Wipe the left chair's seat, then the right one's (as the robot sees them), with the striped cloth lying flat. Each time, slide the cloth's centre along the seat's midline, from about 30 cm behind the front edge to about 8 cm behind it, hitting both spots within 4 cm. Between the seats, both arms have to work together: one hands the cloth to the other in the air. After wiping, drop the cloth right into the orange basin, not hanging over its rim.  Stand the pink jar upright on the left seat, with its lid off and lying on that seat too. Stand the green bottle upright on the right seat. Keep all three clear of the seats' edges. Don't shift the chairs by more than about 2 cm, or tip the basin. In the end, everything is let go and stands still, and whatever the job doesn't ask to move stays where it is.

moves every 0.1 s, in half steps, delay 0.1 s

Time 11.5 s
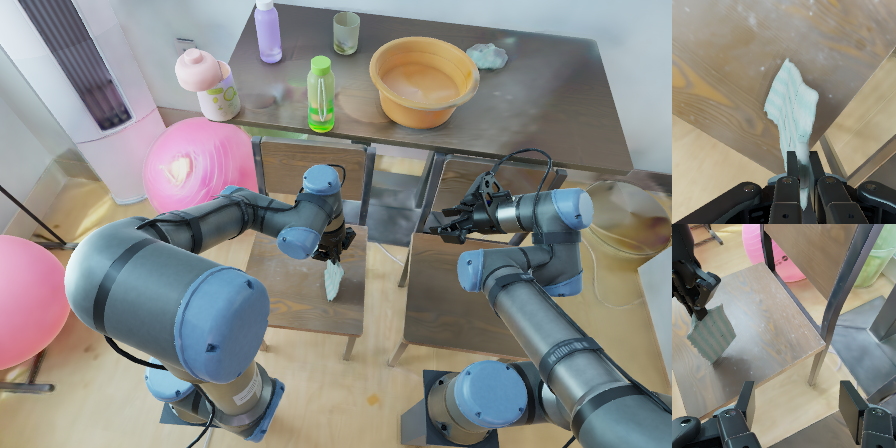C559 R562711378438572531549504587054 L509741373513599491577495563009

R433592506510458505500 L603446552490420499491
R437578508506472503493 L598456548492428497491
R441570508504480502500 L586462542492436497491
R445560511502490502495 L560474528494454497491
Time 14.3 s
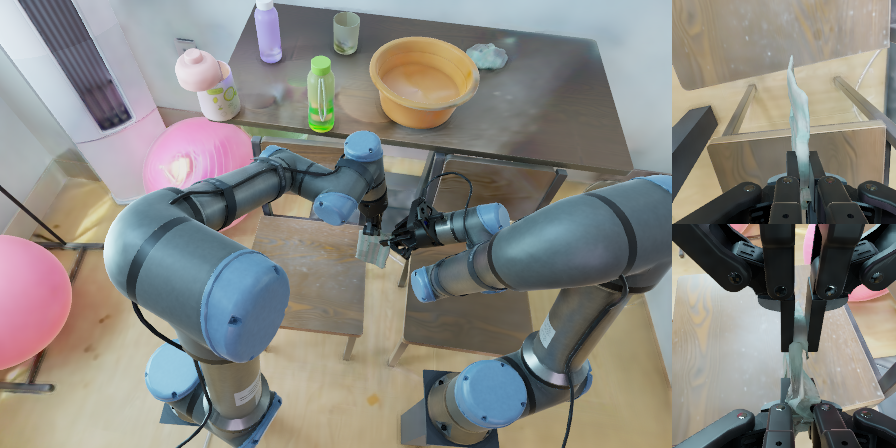C559 R537739383430569520528500596010 L532730385520598494527500596009

R513504495 L496486500500500500522
R527506491 L494472501500500500513
R557514471 L478438504502504502505
R578516457 L465416507504508502500
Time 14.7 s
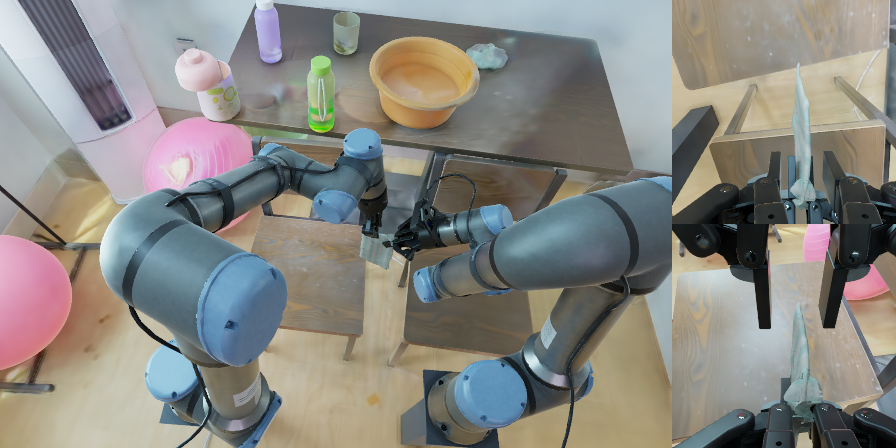C559 R541740382430569520528499596010 L531726385519598494527500596031

R597518429 L427404509509522507508
R601516411 L401410509513534511505
R602516397 L380414511517544514509
R602514397498500498490 L381418509517544514505
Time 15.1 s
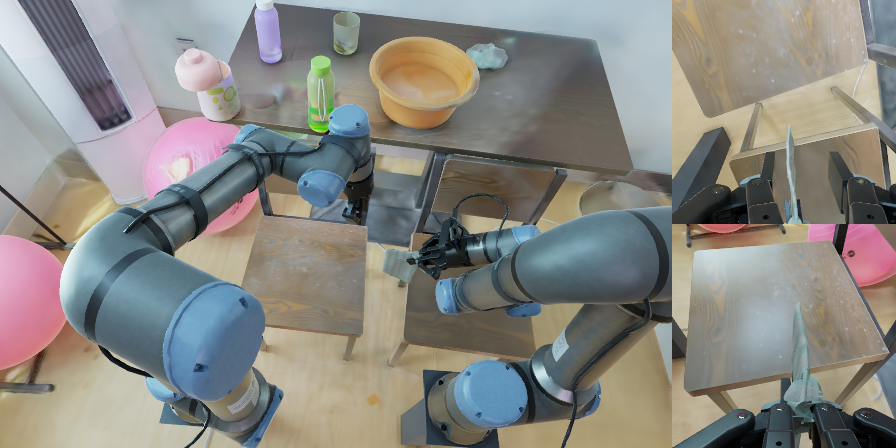C559 R559744367430569520528500596010 L515709386512599498545496589039

R600514397 L379418508517544514509
R600514397 L379418506517544516505
R600516397 L379418508517544514509
R602514397500500498490 L379418508517544514505
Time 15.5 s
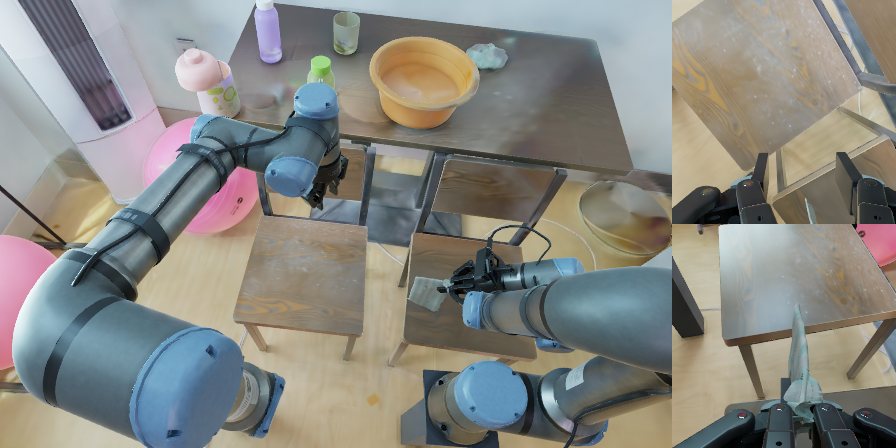C559 R578746349431570520528500596010 L493694388504600507568492573048

R600514399 L379420508517544514509
R600514403 L379420506517544516505
R588516420 L379418506517544514509
R579516435498500500490 L379418506517544514505
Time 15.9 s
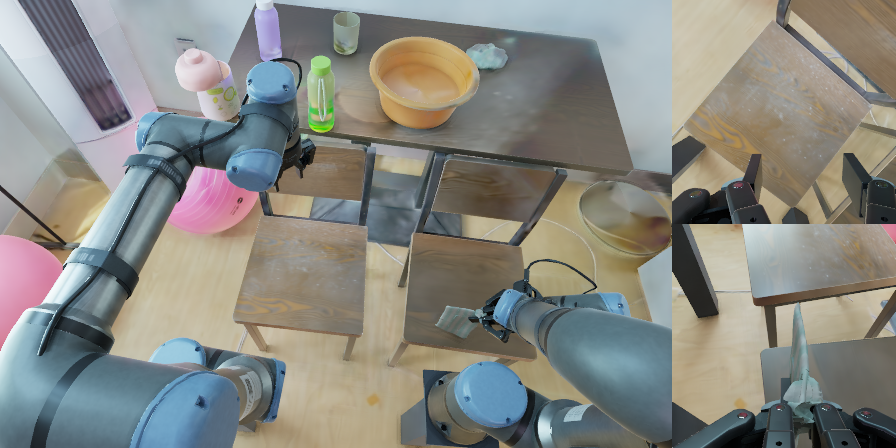C559 R596749331432570520528500596010 L471680389498599517586493550057

R558526485490500501490 L381418509517544514508
R546534523484500502490 L383420509517542514505
R533548572475498506490 L399430506515536511506
R533556594471498507490 L415440504513532511500
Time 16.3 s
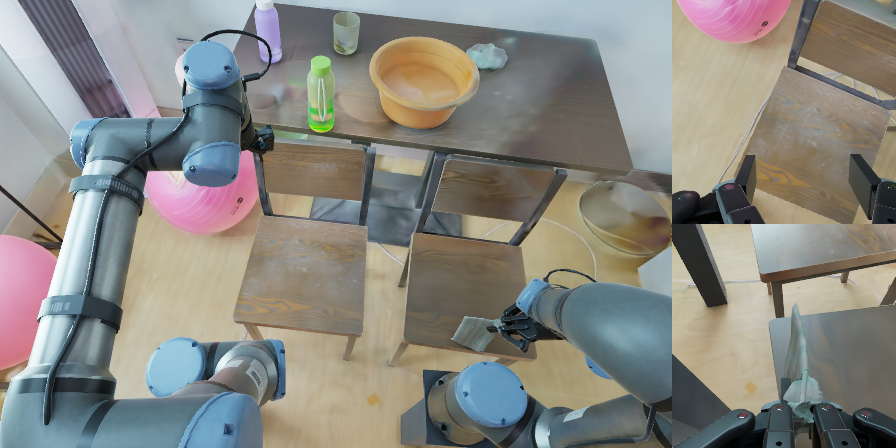C559 R605754333430571514528508596010 L450666391496596528597497525065

R528566603469500509490 L438454502509524509500
R525570595471500509490 L445462503507520507500
R522574586471500507490 L470478501504510502500
R522574583473500507490 L486490501
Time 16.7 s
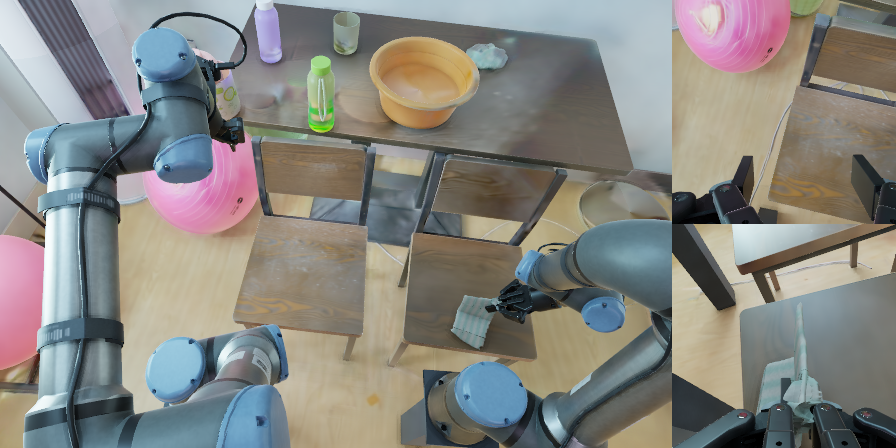C559 R610767351427568501526528592010 L440659392496594533599500512067

R521566578477500506490
R521556574483500504490
R517542572492500501490
R517536570
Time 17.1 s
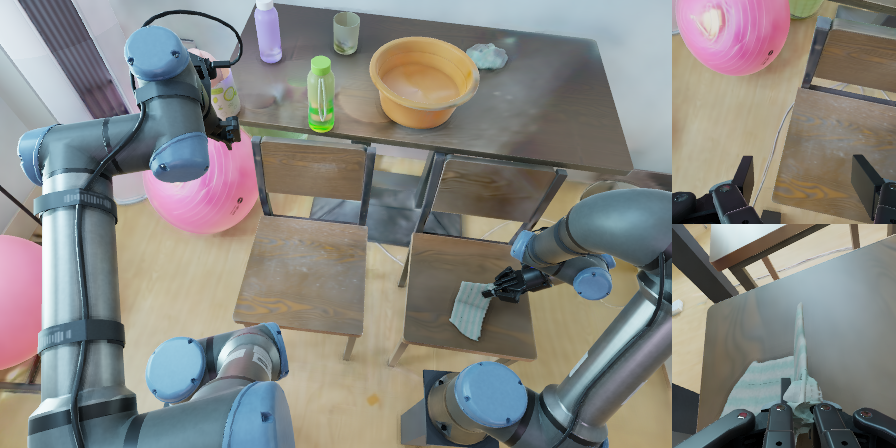C559 R615777365425566493526539589010 L440659392496594533599500512067

R516538566
R516544562
R510544543
R507538531
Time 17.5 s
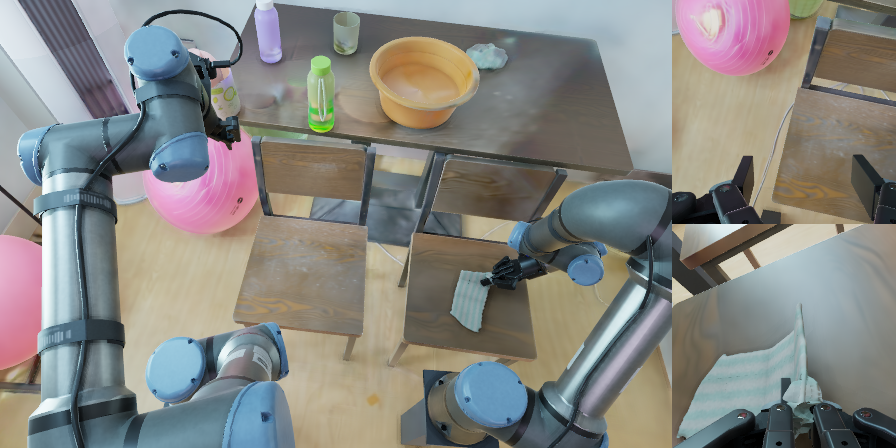C559 R618784376425566493526539589010 L440659392496594533599500512067

R501522512
R499510506
hold
hold
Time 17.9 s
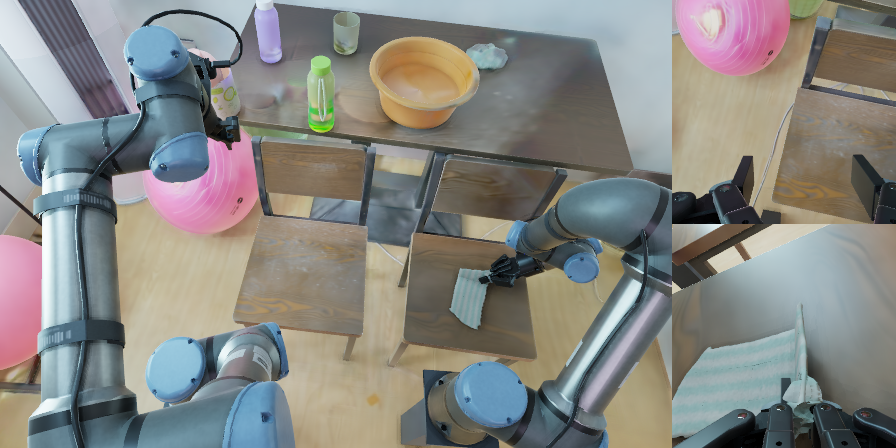C559 R618787378425566493526539589010 L440659392496594533599500512067

R498502500500498502520
R498500500500498502520
R512492505504500498520
R523484510508500497509
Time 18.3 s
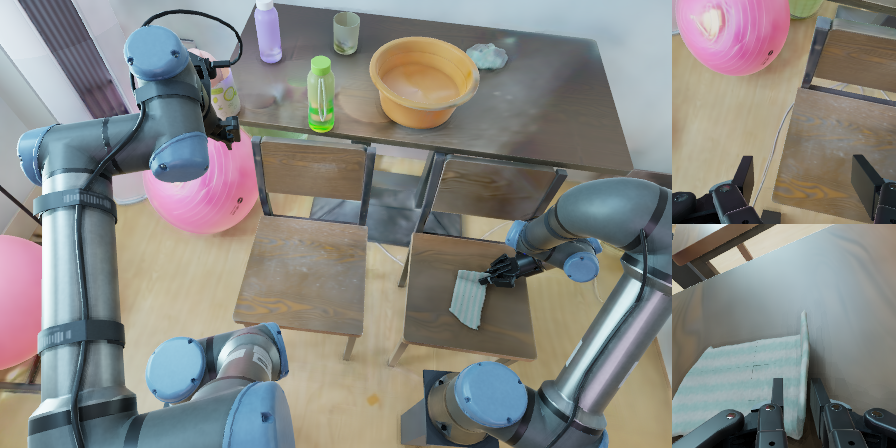C559 R618787378425565493525538589030 L440659392496594533599500512067

R529474515515496485500
R527472517518490476500
R509476515519482452500
R493484513518478439500
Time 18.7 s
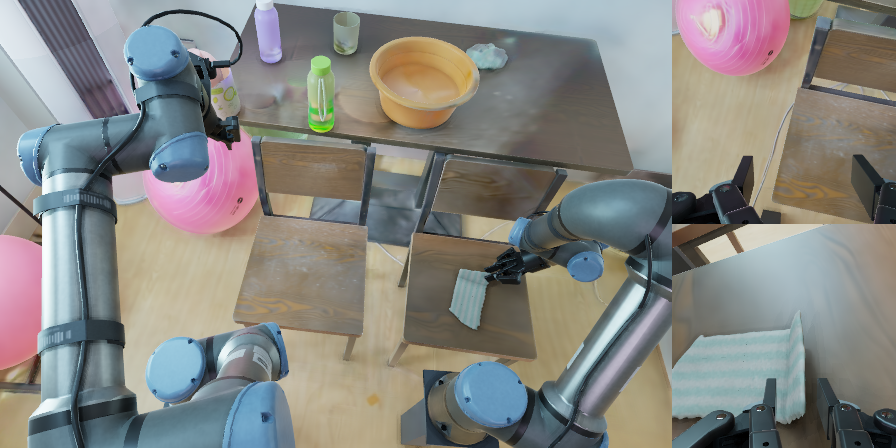C559 R622782380435576497525525593030 L440659392496594533599500512067

R477488510515474427500
R473490507515472425500
R473490505511474429500
R475492506510476437500
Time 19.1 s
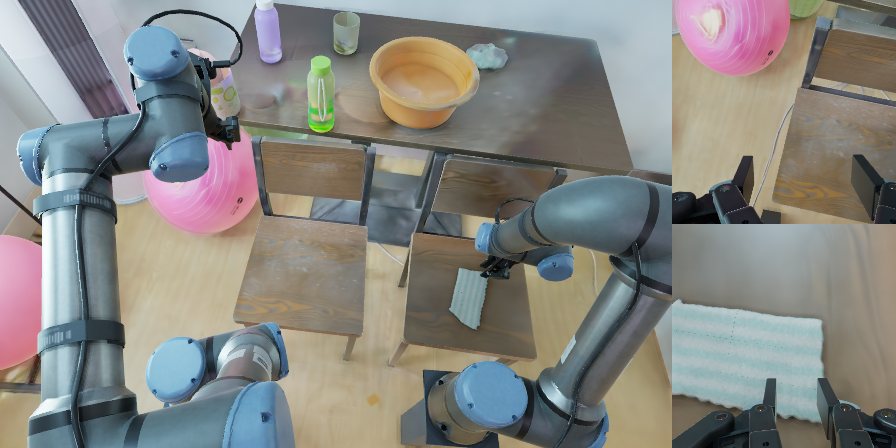C559 R618781382478597498516506599030 L440659392496594533599500512067

R483494504508484457500
R488496503507488469500
R496496502503496486500
R498498502501498494500
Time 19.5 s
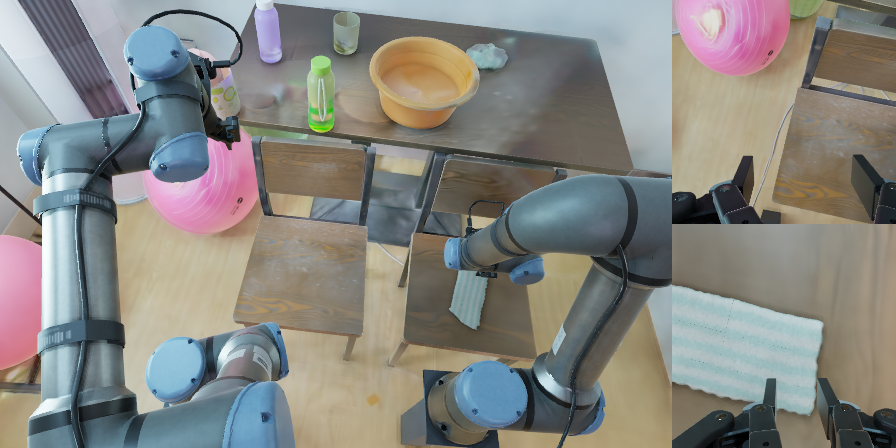C559 R615780383500600501508499600030 L440659392496594533599500512067

hold
hold
hold
R505508507500502500500
R507518513500506500500
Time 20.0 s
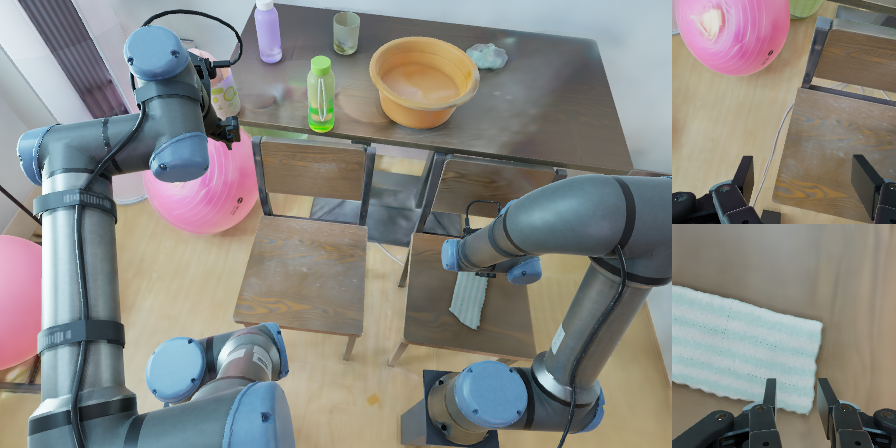C559 R615780383500600501509499600030 L440659392496594533599500512067

R512540521500512500500
R513552527500516500500
R510552519498510500500
R505540509
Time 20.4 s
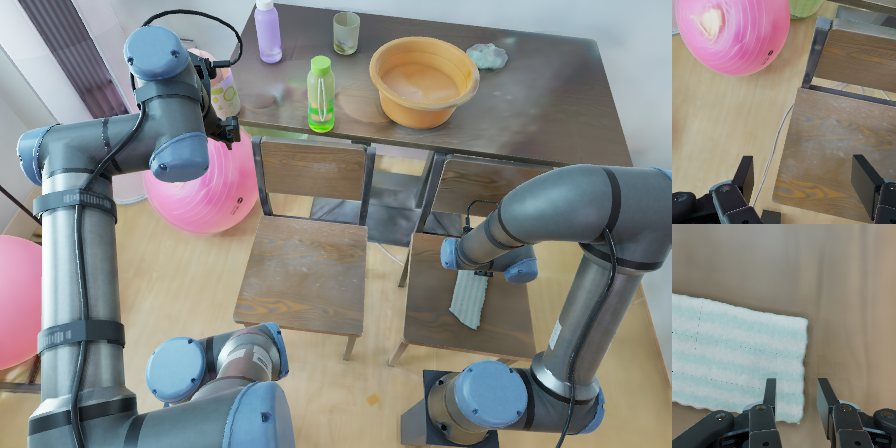C559 R617788387500600501516499599030 L440659392496594533599500512067

R502528500
R502522500
R500512500500500500470
R500506500500500500470
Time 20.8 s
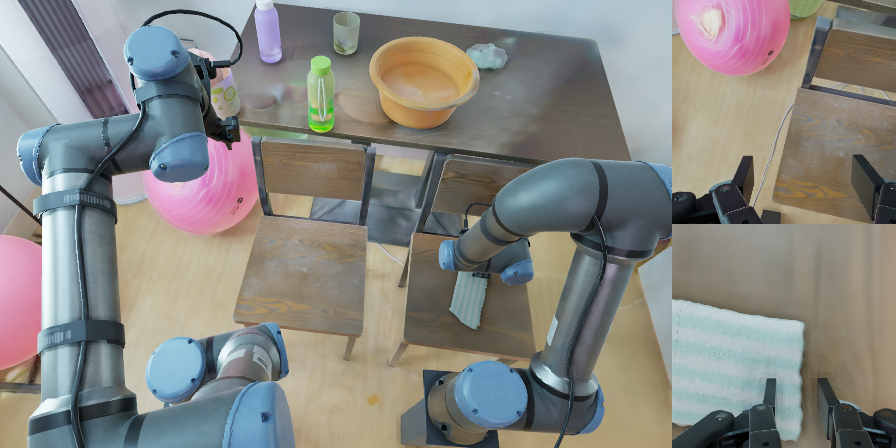C559 R617792387500600500516500599027 L440659392496594533599500512067

R500502500500500500473
R500502498500500500488
R500502498500500500491
R500502498500500500491
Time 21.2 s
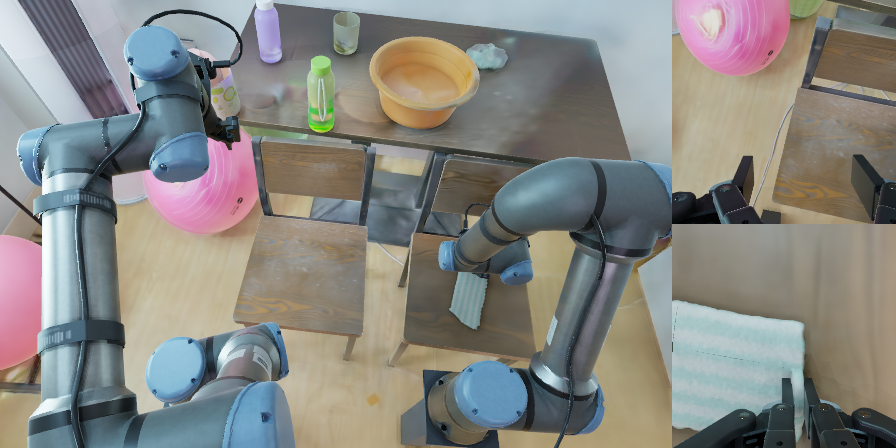C559 R617792387500600501516499599009 L440659392496594533599500512067

R500502498500500500491
hold
hold
hold
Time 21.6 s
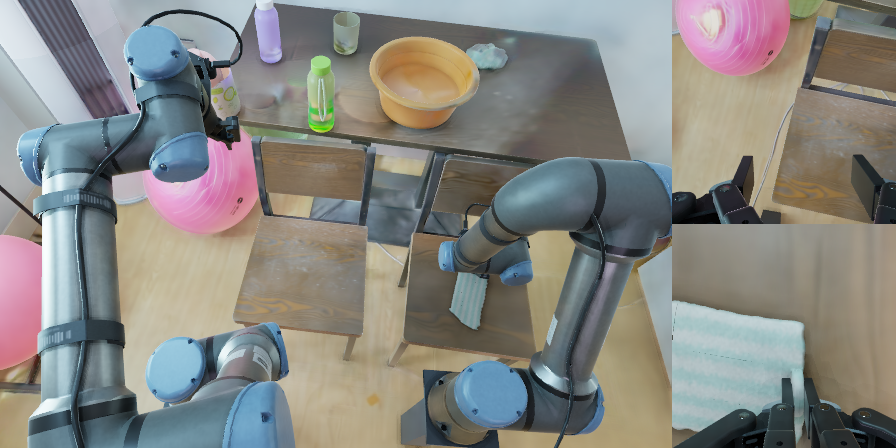C559 R617792387500600501516499599009 L440659392496594533599500512067

hold
R502500498500510500491
R504500496500518500491
R507500491500538500491
R509500487500552500491
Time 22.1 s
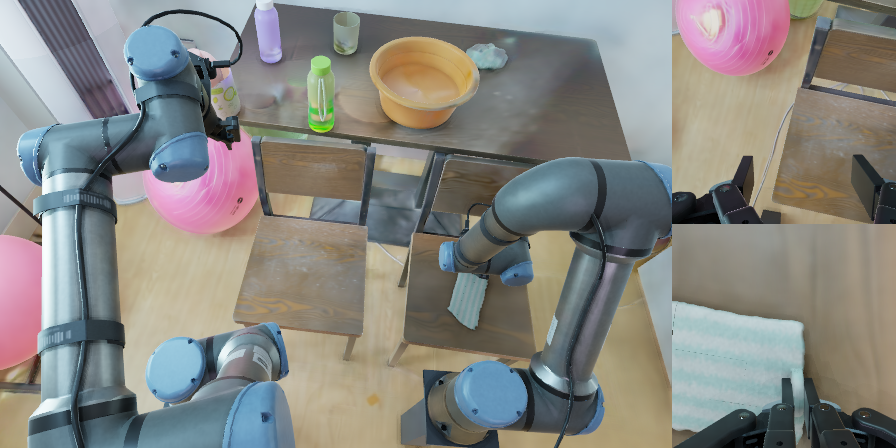C559 R618792386500600501526499597009 L440659392496594533599500512067

R512500483500566500491
R513498485500572500491
R513498487500574500491
R515498489500574500491
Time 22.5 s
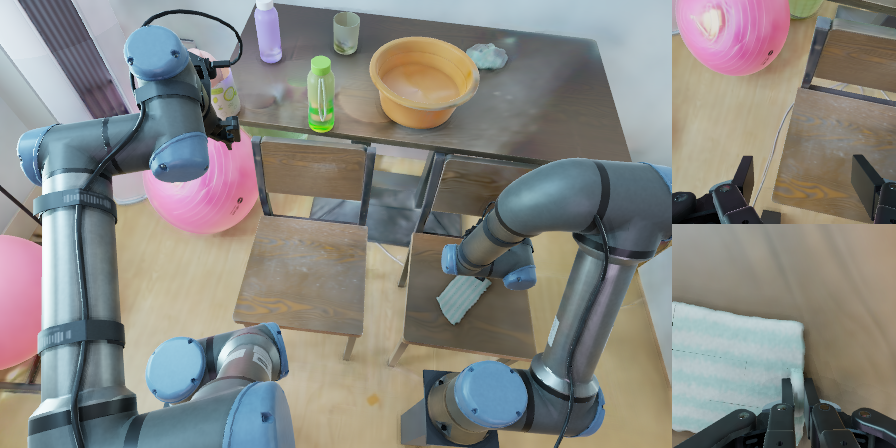C559 R620792383500600500565500576009 L440659392496594533599500512067

R515498491500574500491
R515498493500576500491
R515498495502576500491
R516498500502574500491
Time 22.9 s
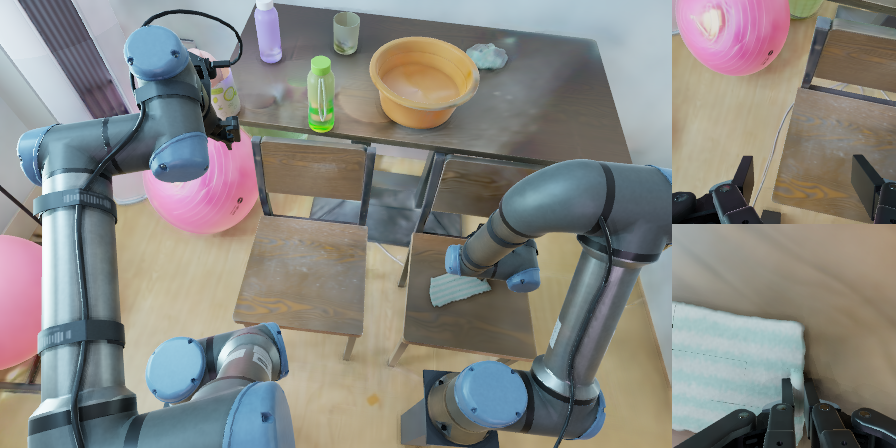C559 R623792381500600500593500537009 L440659392496594533599500512067

R518498502502574500491
R518500504500574500491
R518500506500576500491
R517500508500576500491
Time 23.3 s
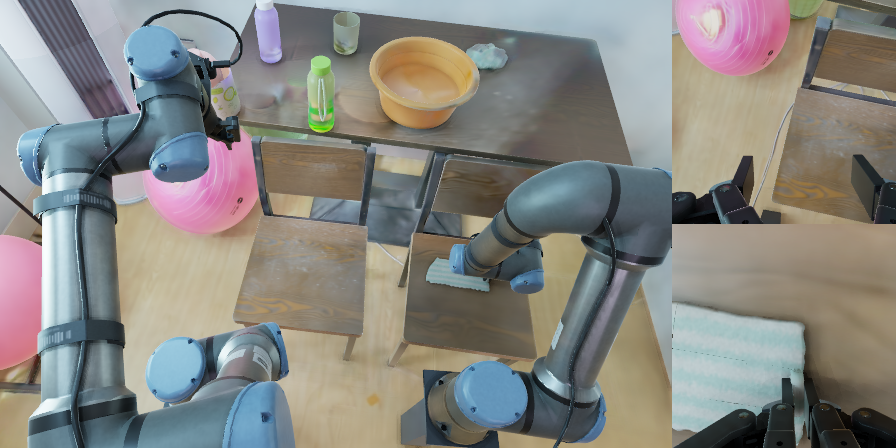C559 R626792381500600500600500491009 L440659392496594533599500512067

R519500510500570500491
R517500512500562500491
R513500509500546500491
R509500507500532500491
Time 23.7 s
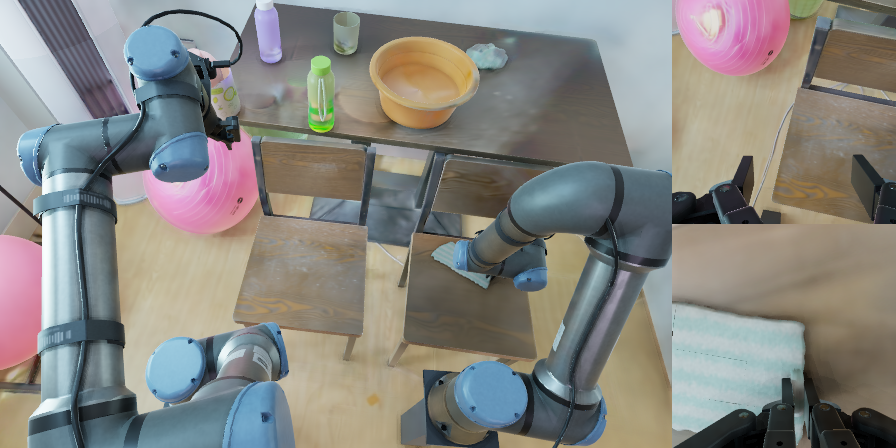C559 R629792383500600500588500452009 L440659392496594533599500512067

R506500505500516500491
R504498504500506500491
R499498486500498500491
R497498470500494500491
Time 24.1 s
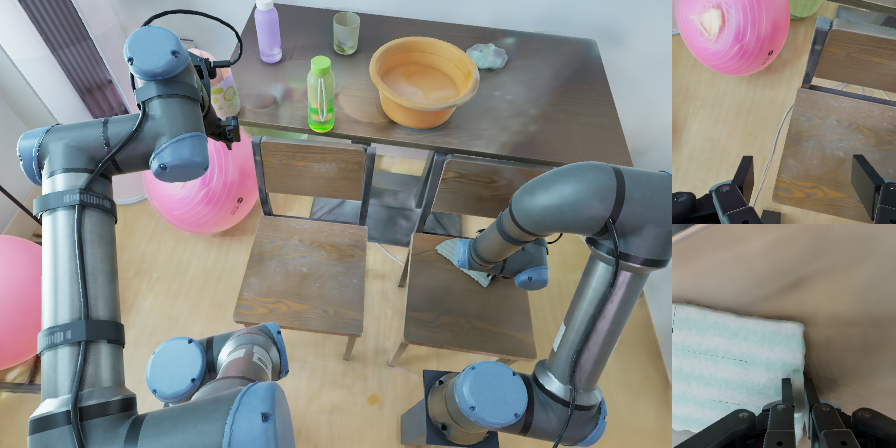C559 R630792383500600499585500447009 L440659392496594533599500512067

R494498433500490500491
R492498411500486500491
R493498389500484500491
R491498387500482500491
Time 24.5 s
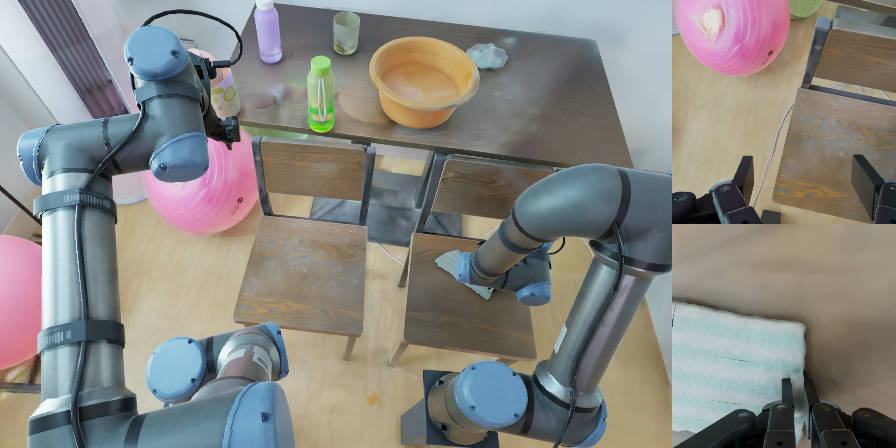C559 R628792368500600499589500454009 L440659392496594533599500512067

R491498383500482500491
R491498385500482500491
R491498387500482500491
R490498393500484500491
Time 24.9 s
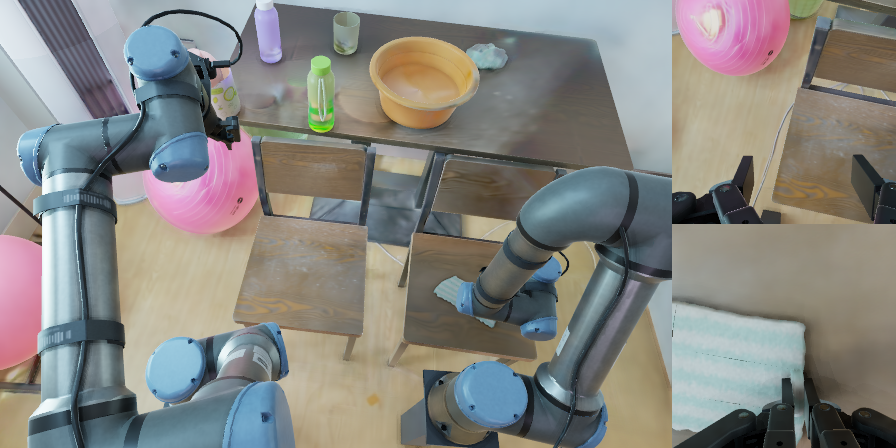C559 R627792347500600499593500464009 L440659392496594533599500512067

R494500417500486500491
R496500439500490500491
R499500474
R499500488
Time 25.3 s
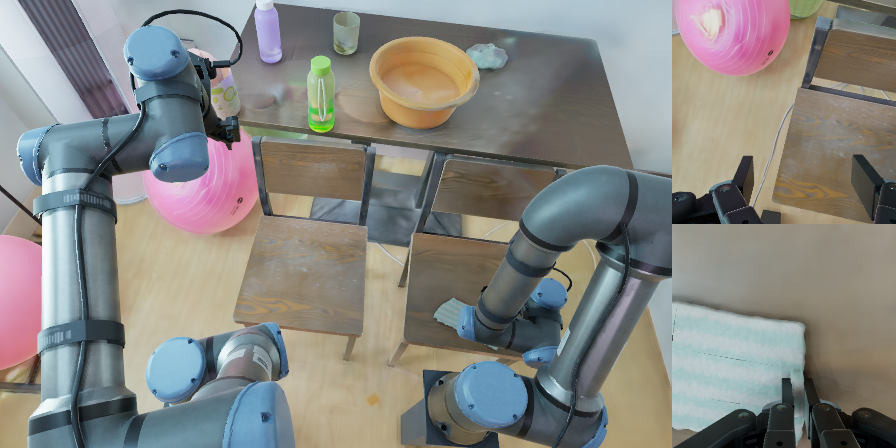C559 R626792334500600499596500471009 L440659392496594533599500512067

hold
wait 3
R497486508
R493472511502500498491
R483436527504496498491
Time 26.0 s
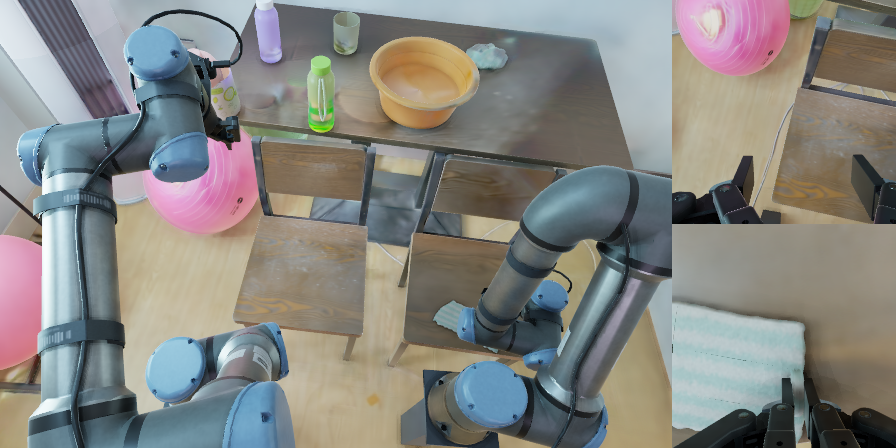C559 R625790335500600500596500471009 L440659392496594533599500512067

R477412534504494498491
R471382549504492500491
R469372555506492501491
R466362559506490501491
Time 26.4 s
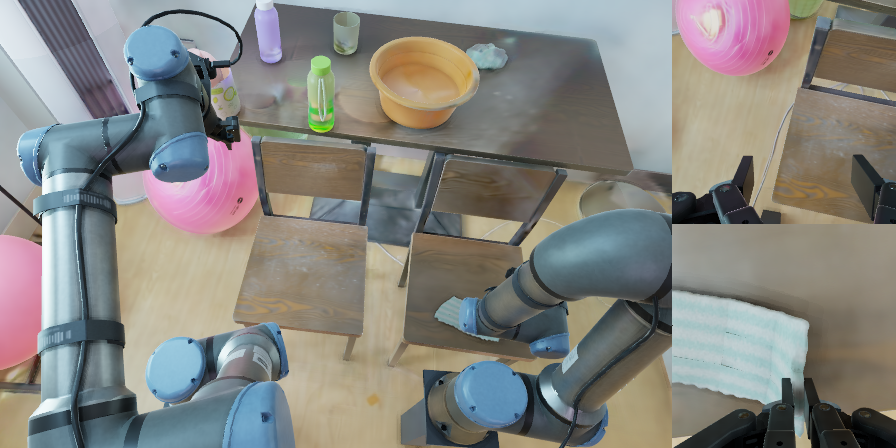C559 R621771342500600501597500475009 L440659392496594533599500512067

R466362557506490499491
R469362555506492499491
R471360555506492499491
R473362554506492501491
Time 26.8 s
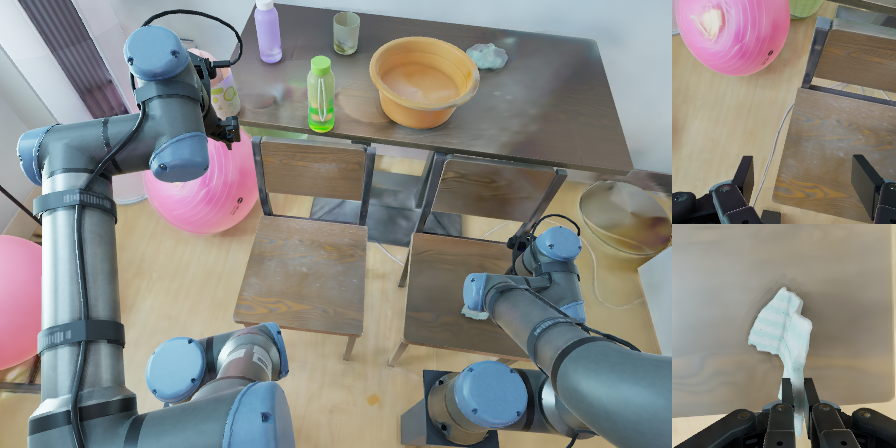C559 R615746352501600505598500480009 L440659392496594533599500512067

R473360554504490500491
R475360552506492501491
R475358552506490499491
R477360552506492499491
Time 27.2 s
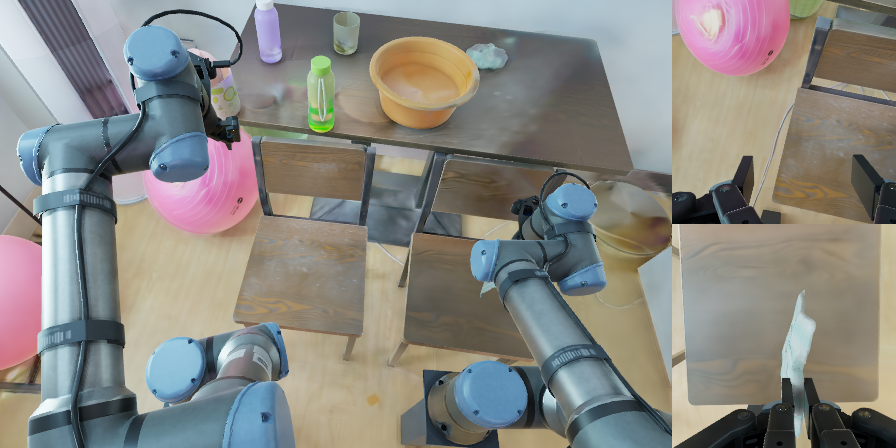C559 R610721361500600508599501486009 L440659392496594533599500512067

R477360552504490498491
R479360550504492500491
R479360550506490501491
R479360550506490499491
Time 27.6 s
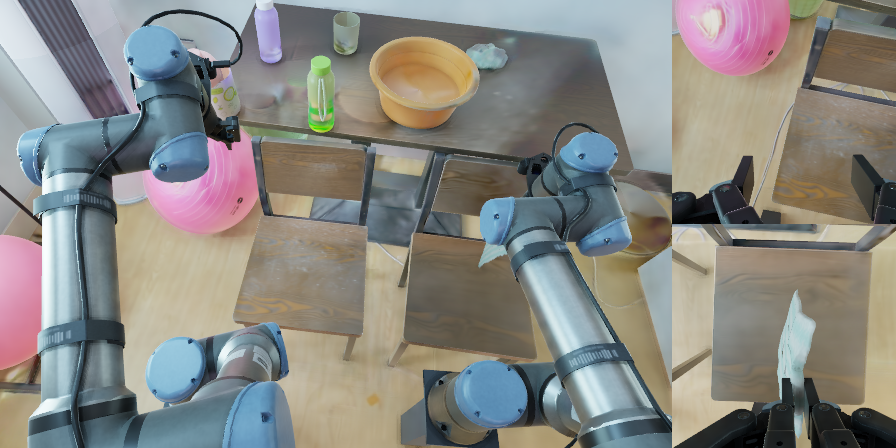C559 R607696371500599511600501491009 L440659392496594533599500512067

R477360552504490498491
R477360550504492498491
R479360550504492500491
R477362552506490501491
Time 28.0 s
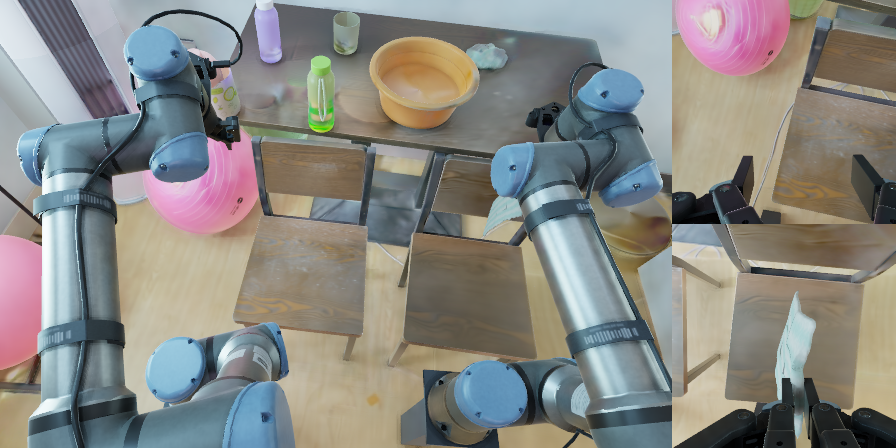C559 R603670380500599514600500497009 L440659392496594533599500512067

R476364558506490501491
R469372567506492499491
R466376577506492499491
R461390591506492499491
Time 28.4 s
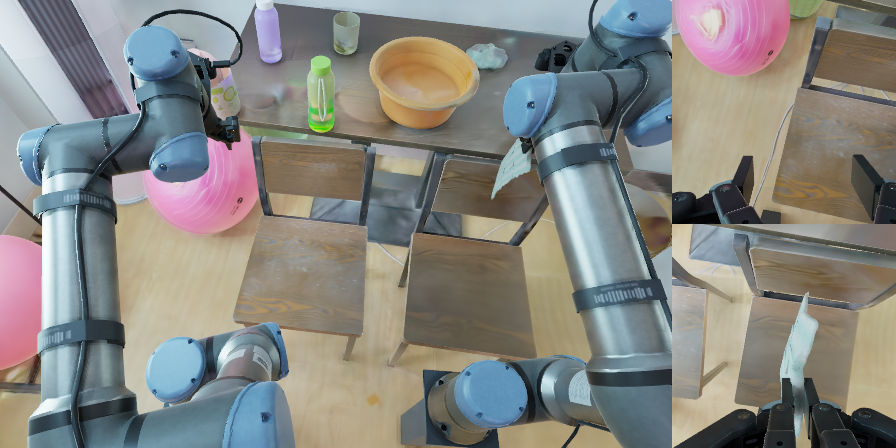C559 R598646392500598517600500502009 L440659392496594533599500512067

R458400600508492501491
R451420616508494501491
R448432624510496501491
R445456631510498501491
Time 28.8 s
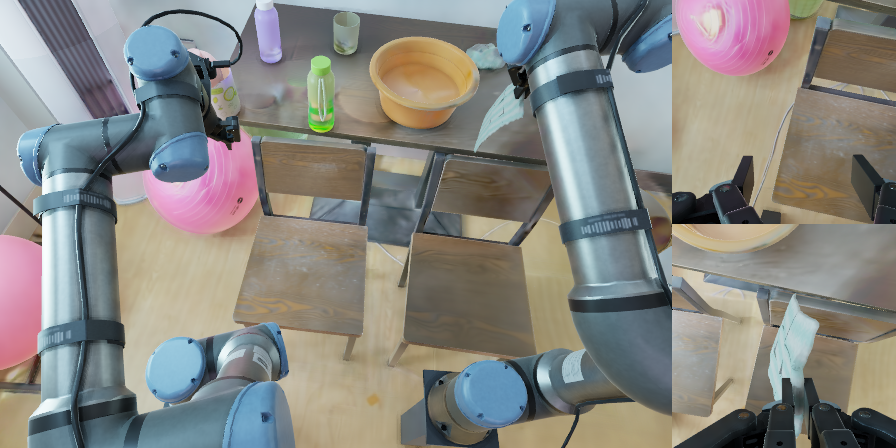C559 R590630412499597522600500506009 L440659392496594533599500512067

R443466633510498501491
R443484637510498499491
R440492639510500499491
R442502639510500501491
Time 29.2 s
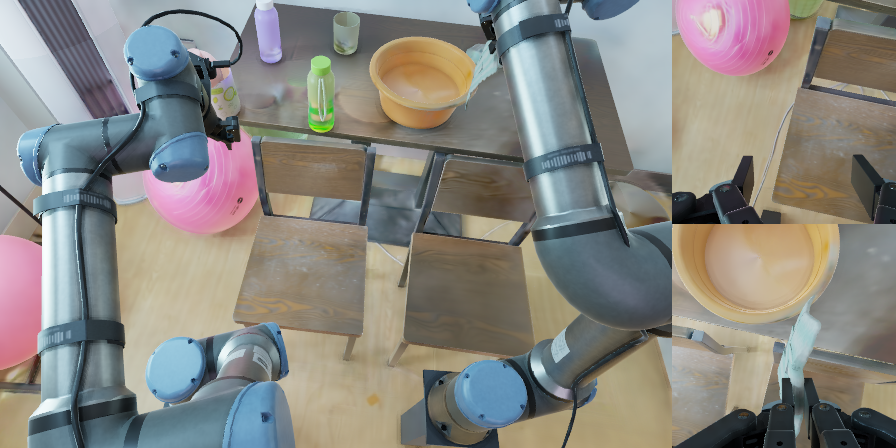C559 R580626437499596529600499507009 L440659392496594533599500512067

R440502641510500501491
R443516637510500501491
R441530633510500501491
R453570608508500501491
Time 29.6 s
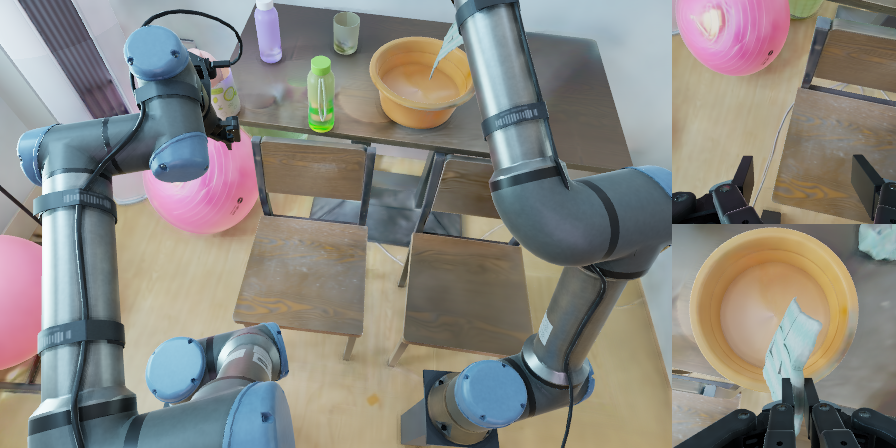C559 R570628462498594534600499507009 L440659392496594533599500512067

R461598589506500501491
R479620548
R485616527
R496590504
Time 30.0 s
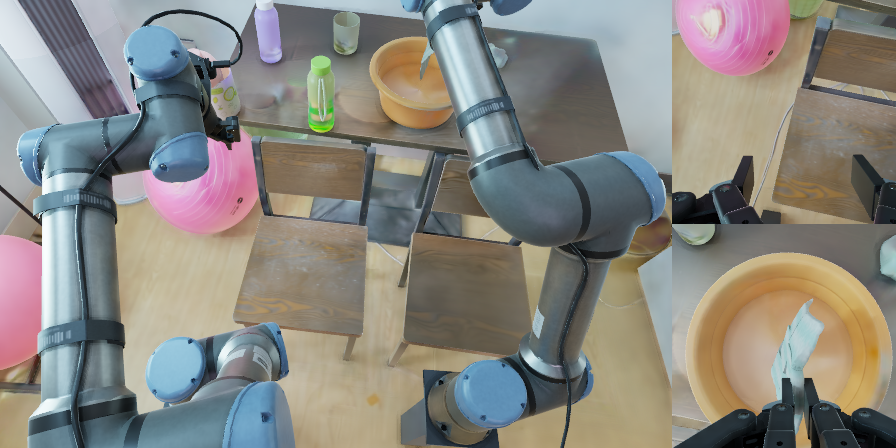C559 R565648473498593536600499507009 L440659392496594533599500512067

R496556500
R498522498
R498508498
hold
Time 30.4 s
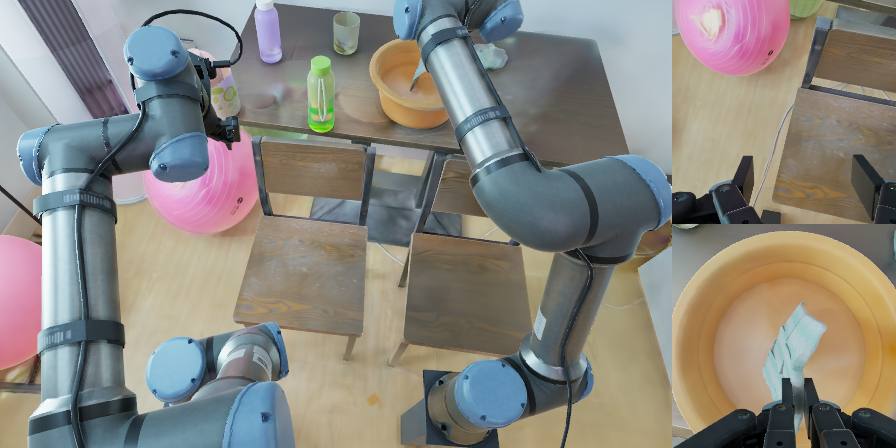C559 R565655473498593536600500507009 L440659392496594533599500512067

hold
hold
hold
hold
